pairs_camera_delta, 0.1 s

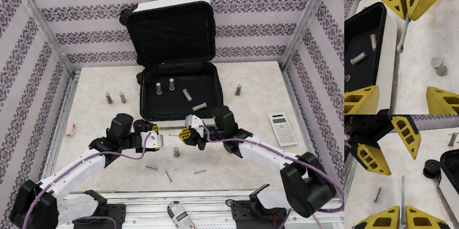R 37 83 899, -91 10 40, 15 -83 54, 3. L -54 86 915, 75 -5 65, 10 99 -3, 44. Camera 977, -4 -54 -84

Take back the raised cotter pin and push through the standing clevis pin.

R: position x=+0 y=+0 z=+0 grip=-3 | L: position x=+7 y=-4 z=-17 rotation rx=-12.1 ry=+11.4 rz=+4.0 grip=+1
